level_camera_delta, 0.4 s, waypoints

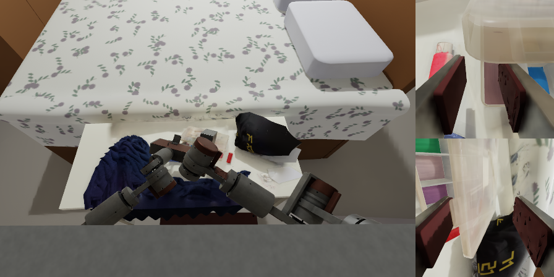R 13 720 398, 21 71 67, 20 -71 68, 47. L -124 787 441, 20 71 68, 96 1 -29, 24. Base. Head 0 60. Camera 827, 0 86 51, 100 0 0

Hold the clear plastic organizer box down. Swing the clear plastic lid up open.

R500500500500499501499 L501498502500500499501 B500500500 E500499
